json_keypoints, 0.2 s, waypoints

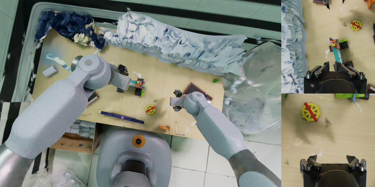R 519 -184 62, 4 11 -99, 99 12 5, 83. L 585 108 299, 16 -19 -97, -94 28 -21, 17. Camera 473 15 987, 6 2 -100, 15 -99 -1
{"right": {"points": [514.2, -197.1, 181.6, 467.9, -190.6, 59.6, 570.3, -178.2, 65.1]}, "left": {"points": [566.4, 130.7, 414.9, 567.7, 113.0, 294.7, 602.6, 102.7, 302.4]}}

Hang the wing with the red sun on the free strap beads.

{"right": {"points": [521.7, -255.3, 181.0, 480.5, -241.5, 57.7, 582.6, -260.3, 65.4]}, "left": {"points": [566.5, 130.7, 414.8, 568.0, 112.9, 294.7, 602.4, 102.8, 302.2]}}
